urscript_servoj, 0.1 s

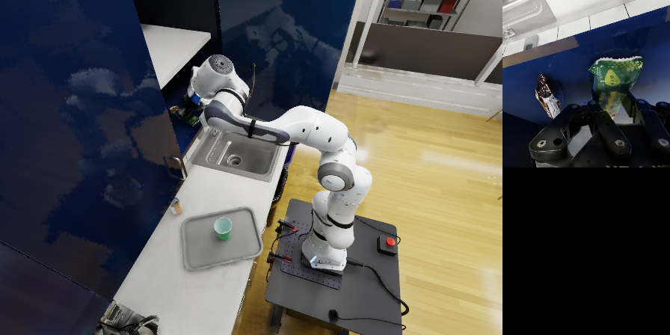R joints 28 -5 -32 -84 -11 118 13, 654 -91 667, 60 -18 -78, 30 95 2, 37. Camera 163 588 1287, 20 -61 -76, -95 -30 0
servoj([0.4924, -0.0788, -0.5525, -1.4613, -0.1970, 2.0521, 0.2325])
rq_move(148)

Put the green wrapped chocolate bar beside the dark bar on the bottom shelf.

servoj([0.4831, -0.0532, -0.5654, -1.4288, -0.2032, 2.0449, 0.2319])
rq_move(151)
